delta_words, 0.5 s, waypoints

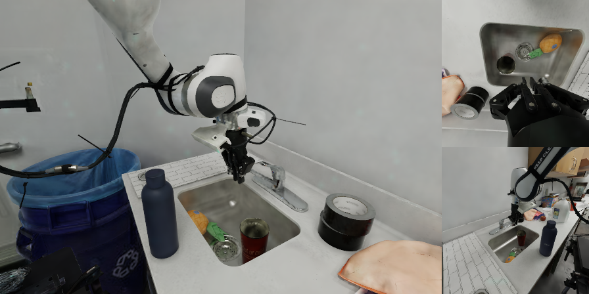R 51 325 574, 12 99 7, -56 1 83, 17. Camera 447, 0 36 93, 100 1 0

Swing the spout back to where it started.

R right 9 up 9 away 10 tipaway 1 tipright 1 open 1
